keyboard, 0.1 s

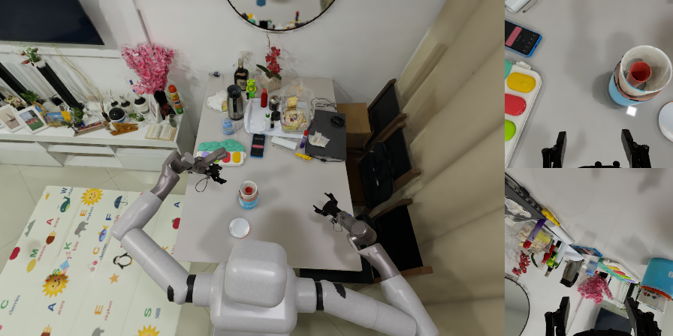R 326 1101 482, -38 54 75, -66 41 -63, 69. L -141 1112 627, 55 81 21, 33 2 -94, 69. Camera 1313, 1 86 51, 100 -1 0

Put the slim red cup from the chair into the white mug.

esc
